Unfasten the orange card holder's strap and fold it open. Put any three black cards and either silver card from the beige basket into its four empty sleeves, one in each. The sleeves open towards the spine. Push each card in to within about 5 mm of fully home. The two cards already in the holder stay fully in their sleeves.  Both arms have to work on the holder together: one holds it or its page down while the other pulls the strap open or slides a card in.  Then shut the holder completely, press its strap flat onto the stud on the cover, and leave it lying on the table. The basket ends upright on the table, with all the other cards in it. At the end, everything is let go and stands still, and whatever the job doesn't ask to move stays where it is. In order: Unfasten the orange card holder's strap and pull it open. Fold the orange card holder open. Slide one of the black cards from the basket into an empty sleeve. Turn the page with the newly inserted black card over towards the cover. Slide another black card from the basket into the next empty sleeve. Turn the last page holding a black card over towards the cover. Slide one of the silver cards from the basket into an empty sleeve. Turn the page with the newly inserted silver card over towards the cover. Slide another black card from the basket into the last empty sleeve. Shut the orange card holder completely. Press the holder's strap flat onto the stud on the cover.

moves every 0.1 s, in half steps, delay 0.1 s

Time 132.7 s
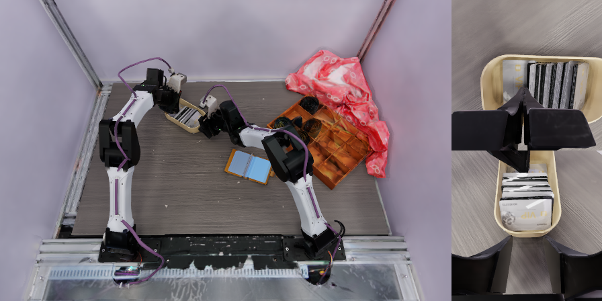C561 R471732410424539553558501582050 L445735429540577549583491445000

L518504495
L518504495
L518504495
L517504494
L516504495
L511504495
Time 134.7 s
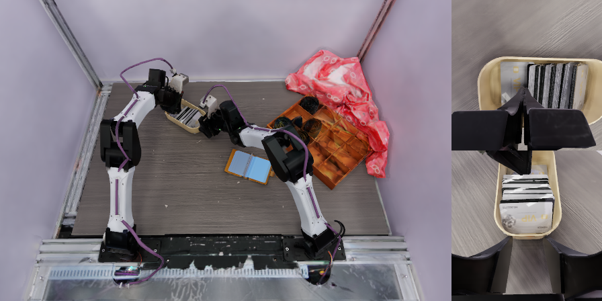C561 R471732410425539553558501582050 L447735428541577549583491444000

L512500490
L509500492
L506502494
L504504495
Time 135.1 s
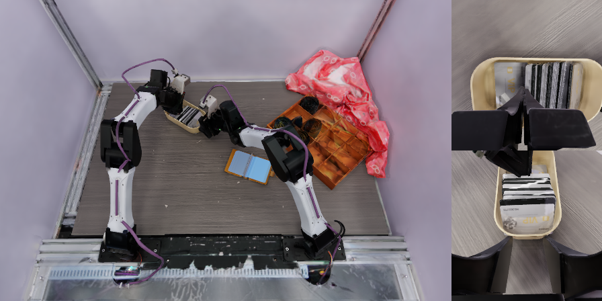C561 R471732410425539553558501582050 L449734427542577548582491444000

L502504496
L502506496
L502506496
L502506496
L502504496
L502504496
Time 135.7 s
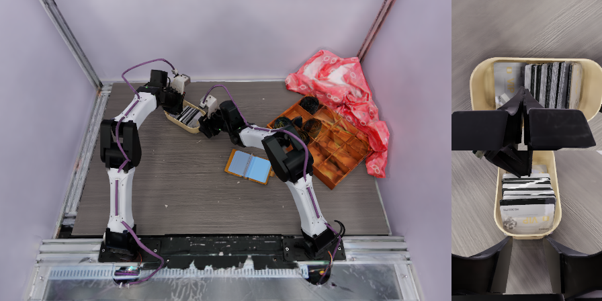C561 R471732410425539553558501582050 L449734427542576549582490444000

L501504497
L498504497
L496504498
L496504498
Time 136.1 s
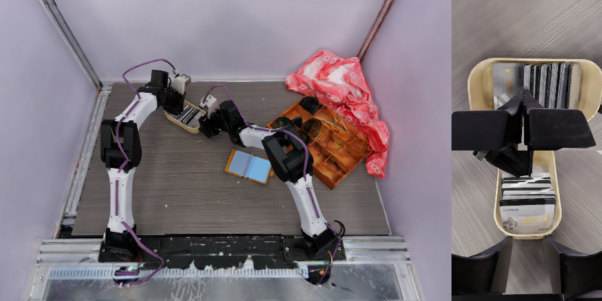C561 R471732410425539553558501582050 L449735427542577549582491444000

L496504498
L496504498
L496504498
L496502498
L491494504
L484486508
L484472508
L485462510
L485454514
L485450517
